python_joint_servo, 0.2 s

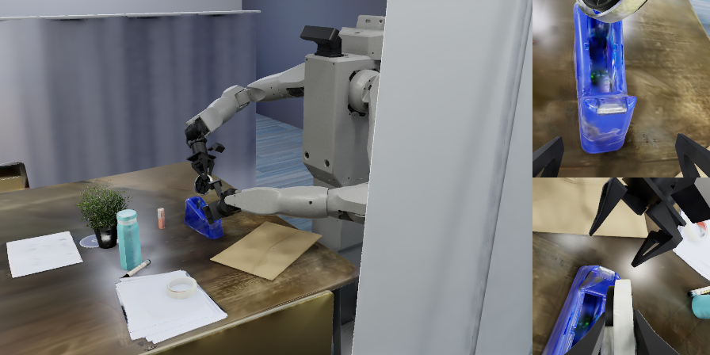R joints -35 -69 50 111 -13 3 53, 509 -204 214, 15 69 -70, 86 25 44, 21. L joints 40 30 -60 -86 26 25 59, 520 -92 116, -21 -81 -55, -98 13 18, 88. Torso joints -312. Base. Head 0 58. Camera 1380 1457 895, -53 -77 -34, -82 57 0
right.servo_j([-0.609, -1.213, 0.868, 1.934, -0.228, 0.055, 0.921])
right.gripper.move(0.021)
left.servo_j([0.702, 0.517, -1.056, -1.508, 0.454, 0.439, 1.022])
left.gripper.move(0.088)
torso.move(-0.312)
base.move(0.000, 0.000, 0.000)
head.move(0.000, 1.018)

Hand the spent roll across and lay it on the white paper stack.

right.servo_j([-0.574, -1.232, 0.865, 1.939, -0.183, 0.199, 0.838])
right.gripper.move(0.007)
left.servo_j([0.773, 0.476, -1.056, -1.438, 0.505, 0.467, 1.159])
base.move(0.000, 0.000, -0.001)
head.move(0.000, 1.019)
